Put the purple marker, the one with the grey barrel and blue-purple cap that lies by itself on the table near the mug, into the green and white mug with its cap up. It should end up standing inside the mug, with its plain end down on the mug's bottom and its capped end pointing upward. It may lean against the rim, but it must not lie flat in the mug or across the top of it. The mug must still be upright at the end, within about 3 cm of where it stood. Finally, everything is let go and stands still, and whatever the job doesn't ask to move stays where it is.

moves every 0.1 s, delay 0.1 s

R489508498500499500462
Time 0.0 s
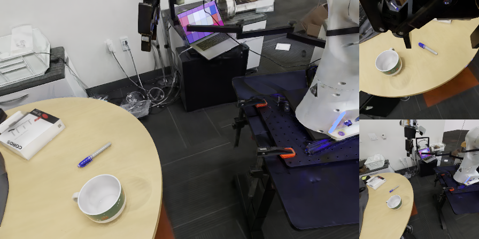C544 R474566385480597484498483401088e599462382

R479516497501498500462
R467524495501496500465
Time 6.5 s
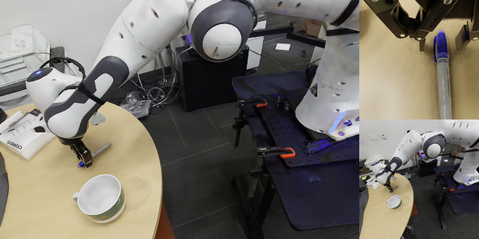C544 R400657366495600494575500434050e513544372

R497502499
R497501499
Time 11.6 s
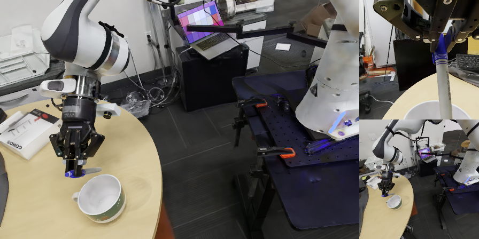C544 R429606320493556417599495489018e528503399

R496496486488498505490
R495496488489499505490
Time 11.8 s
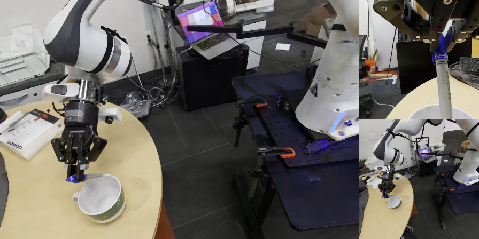C544 R430606317494553415600496491018e527504400

R493495490490499504490
R492495491490500504490
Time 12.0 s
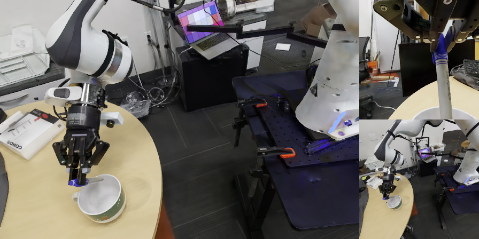C544 R432607315495551414600497493018e527506401

R492494492490500504490
R492494493490500504490
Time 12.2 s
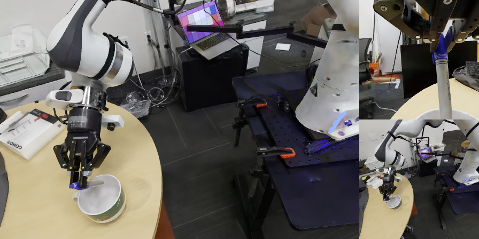C544 R433608314496549413600498494017e526507401

R492494493491500504490
R490494496492501503490
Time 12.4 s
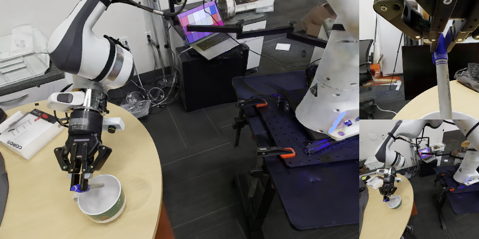C544 R433608312497548412600499495017e526507402

R488493498492502503490
R487492500493502502490
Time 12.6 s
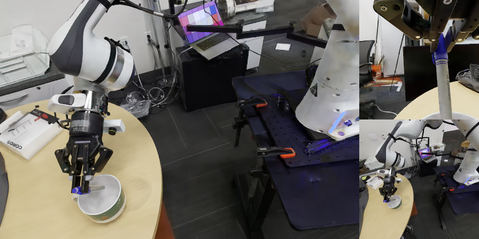C544 R434608312497547412600499496017e526508402

R487491501493502502490
R487491502494502502490
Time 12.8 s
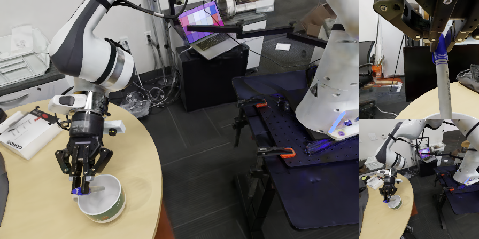C544 R434608311497546411600499496017e526508402

R486491502494503502490
R487493502495502502490
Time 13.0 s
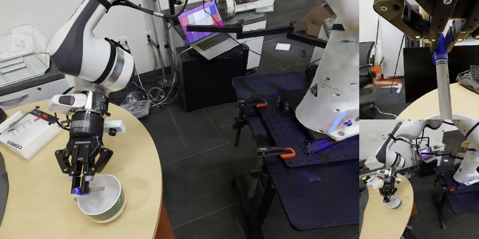C544 R434608311497545411600499496017e526509402

R489495501496502502490
R492498500497501501490
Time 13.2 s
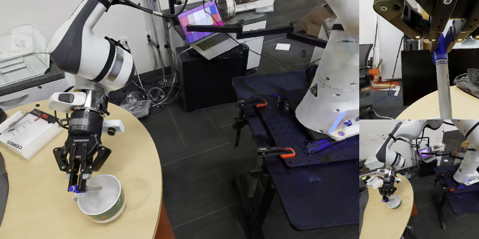C544 R432607312495543410600500495017e526509403

R496500498
R499501498
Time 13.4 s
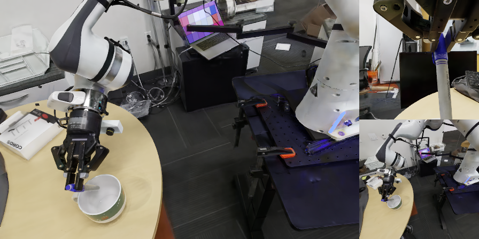C544 R431606312494541409600501494017e525510404

hold
hold
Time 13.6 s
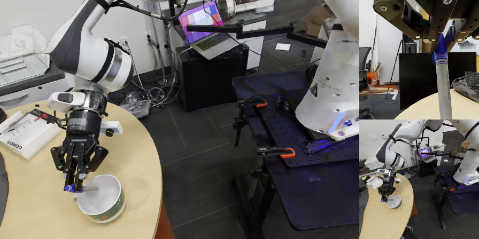C544 R431606312494541409600500494017e525511404

hold
hold
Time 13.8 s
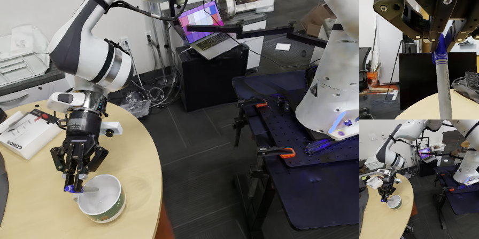C544 R431606312494540409600500494017e525511404

hold
R500512500
R500524500
R500538500
R499547501
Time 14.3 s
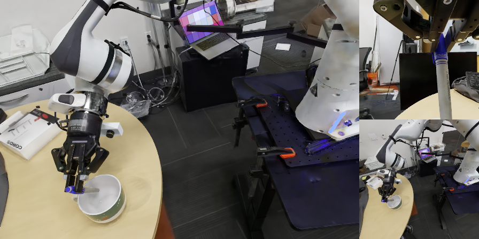C544 R431608311494540409600500494018e525512404

R497549501
R496542501
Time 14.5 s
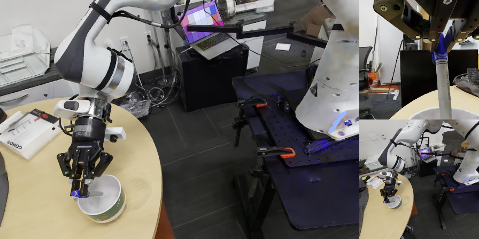C544 R432613311495540408600500494018e523516404

R495536501
R495530501503500501490
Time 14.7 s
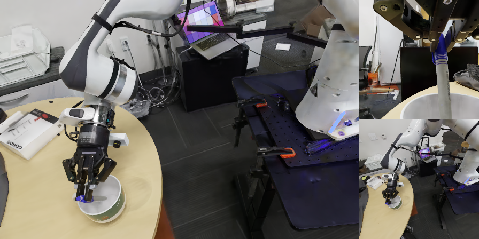C544 R432619311495539408600499494017e522519404

R495526501504500501490
R496524501504499501490
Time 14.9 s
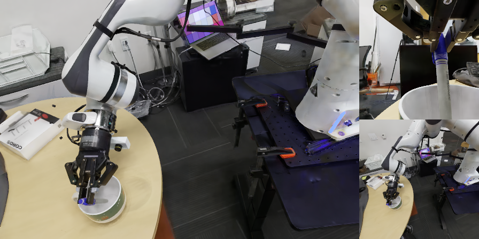C544 R432622311494538408600499493017e521522404

R497522502504499501490
R498521502504499501490
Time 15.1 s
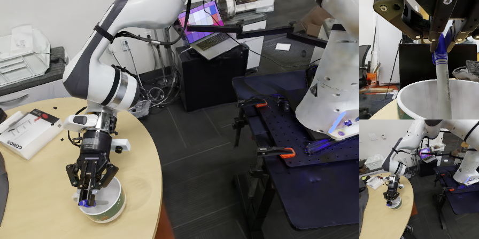C544 R431624311494538408600500493017e521523404

R498521502504499501490
R499521502504499501490
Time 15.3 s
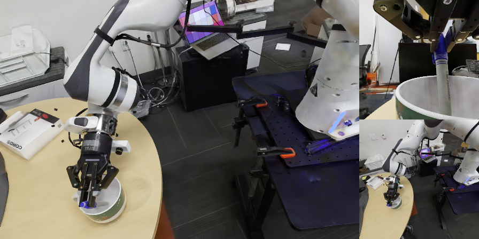C544 R431625311494538408600500493017e520525404

R499520502504499501490
R499517502504499501490
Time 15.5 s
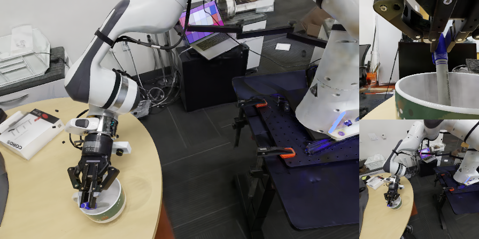C544 R431627311494538408600500493017e520526404

R499514503505499500490
R499512503505499500490
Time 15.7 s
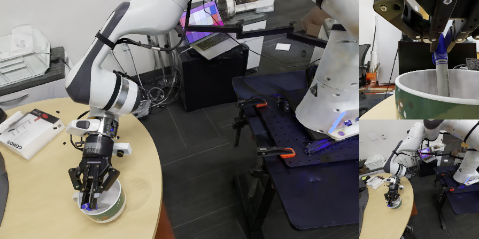C544 R431628311493538408600500493017e520526404

R499511503505499500490
R499511502505499500490
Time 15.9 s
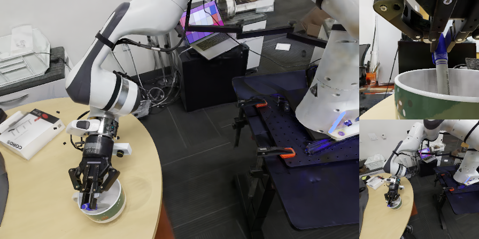C544 R431628311493538408600500493017e520527403

R500510502504499500490
R500506501
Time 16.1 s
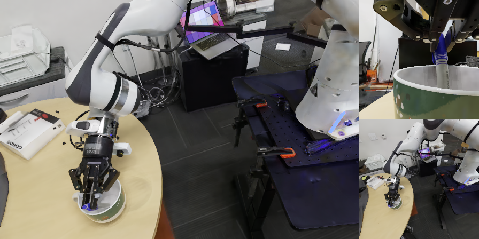C544 R431629311494540409600501494017e519527403

R500503500
hold
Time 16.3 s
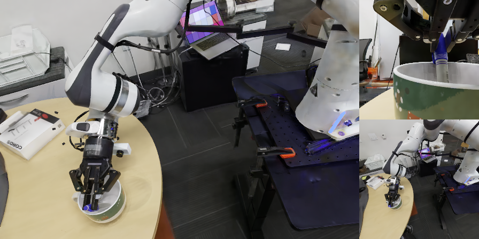C544 R431630311494541409600502494017e519527402

hold
hold
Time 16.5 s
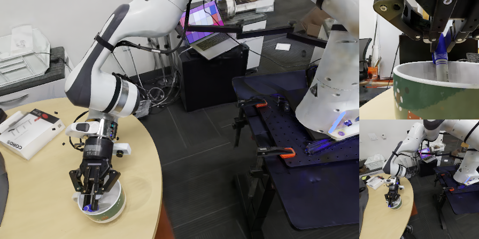C544 R431631311494542409600501494017e519527402

hold
R500500500499500500533
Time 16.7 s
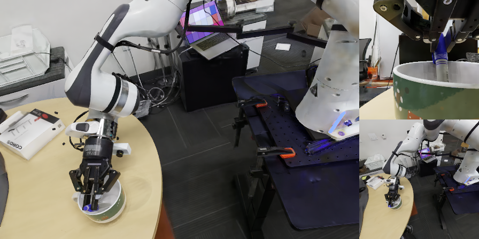C544 R431631312494542409600501494017e519527402

R500500500499500500533
R500500500499500500533
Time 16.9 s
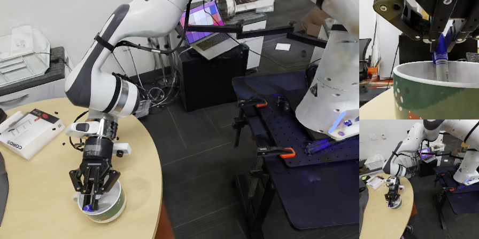C544 R431631312494542409600501494022e519527402

R500499500500500500523
R501499500500500500514
